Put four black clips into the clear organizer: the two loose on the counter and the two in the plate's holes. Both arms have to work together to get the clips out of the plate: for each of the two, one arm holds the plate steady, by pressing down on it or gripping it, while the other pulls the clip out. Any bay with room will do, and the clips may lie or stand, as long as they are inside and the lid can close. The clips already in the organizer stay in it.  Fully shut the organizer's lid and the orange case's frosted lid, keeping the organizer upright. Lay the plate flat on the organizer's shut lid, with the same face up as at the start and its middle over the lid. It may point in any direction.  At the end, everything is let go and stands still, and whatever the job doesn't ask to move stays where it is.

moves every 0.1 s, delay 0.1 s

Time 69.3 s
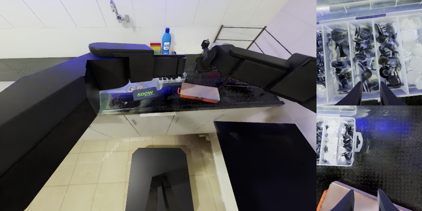C561 R562592357491586551599501516024e623540285 L527609366502588548600500496019e467539311

R495499503 L475483495498515503540
R491497506 L475487491498517503540
R479493513500501500500 L478488488498518503540
R466492519 L478487488498518503540
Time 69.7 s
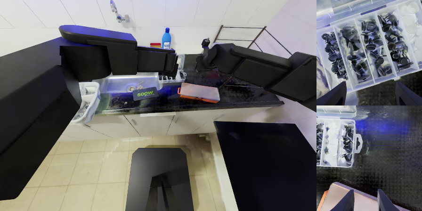C561 R562590358492586551599501515024e622539286 L520605362509590542597502474058e456532312

R468495516 L484488495500511502536
R473497515499501499500 L485489497500508501520
R476497518498503498500 L486491494499511502506
R470494522 L482489495499511502500
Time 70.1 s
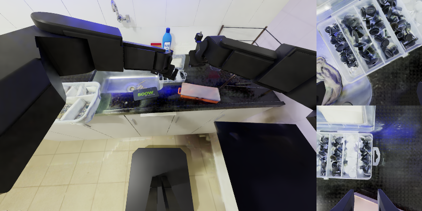C561 R552586363492586551599501513024e614538293 L516604358515592536590502457099e448527311

R464492521501501499500 L479488495499513502500
R468494521 L477491493499515502500
R477498515 L480493496499509502500
R484499511499501499500 L479495495499510503500
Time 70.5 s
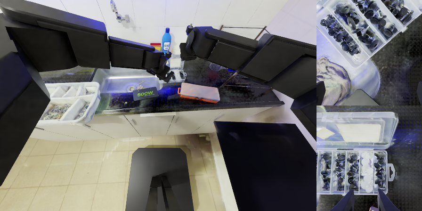C561 R541582370493585552599501512024e603536300 L509604354519594530581502441099e440522310

R489502508 L479495490498516503500
R490503506 L471496490498517503500
R490503502 L470496492498516503500
R493504500 L471497491497516503500
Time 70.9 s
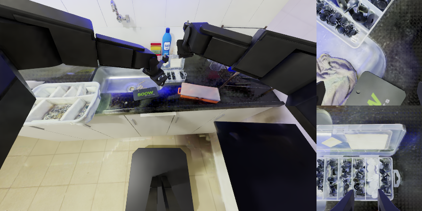C561 R538581373494586551599501511024e599535303 L503605349522595520564501423099e433519308

R494504500 L473497491498516503500
R494504501 L471497493498515503500
R494504501 L471497493498515503500e479497491
R494503500 L471496496498515503500e479499491
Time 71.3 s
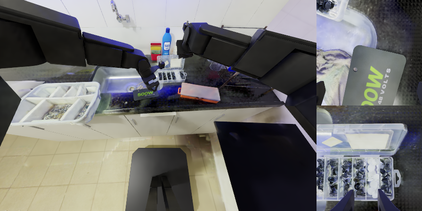C561 R538581373494586551599500511024e599535303 L494607341522597508540498408099e427517306

R497502500 L473498496497513501500
L482499501499507501500
L486503500500505501500
L488505498499507501500
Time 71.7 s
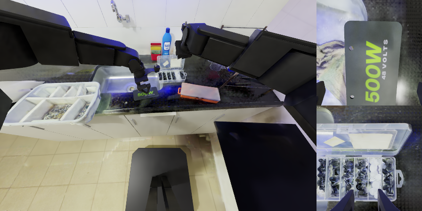C561 R537582373494586551599500511024e598535303 L487607339520598501522496403099e422517304

L489504499499504501500e492508497
L492507503e493512497
L498509501
L500507503
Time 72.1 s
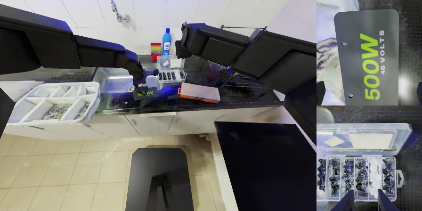C561 R537582373494586551599500511024e598535303 L484610337518598498516495401099e422520304

L501504504500500499500
L501504503
L503505503
L504505502
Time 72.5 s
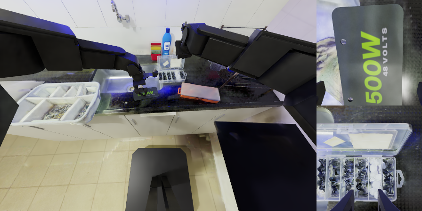C561 R537582373494586551599500511024e598535303 L484613337518598498516494402099e422522304

L503503502
L502501502
L501499502
L501499502
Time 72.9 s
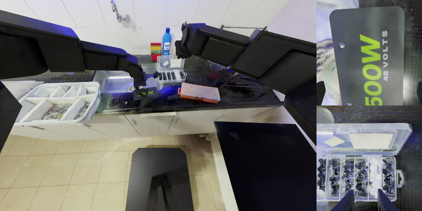C561 R537582373494586551599500511024e598535303 L485614337518598497516494402099e423523304

L501499502
L501499502
L501499501
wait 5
R499500506 L501502500500499500500
R499500511 L501504499
R499500524500502500500 L502508498500497500500
